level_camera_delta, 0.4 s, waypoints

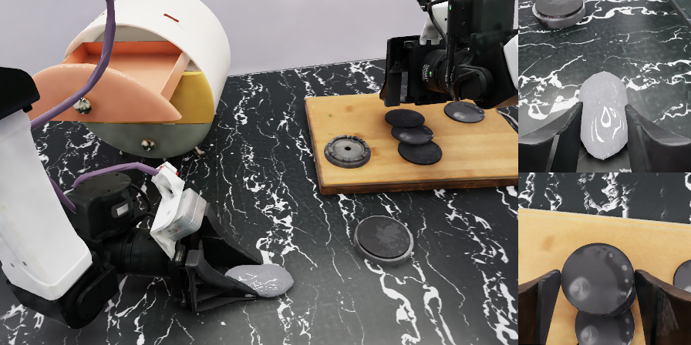R 232 342 565, -12 40 91, 99 2 12, 69. L -37 415 255, 99 10 -6, -6 -1 -100, 38. Camera 433, -4 68 73, 100 6 0

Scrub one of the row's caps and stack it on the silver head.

R429491371505439504486 L500500500500500500486
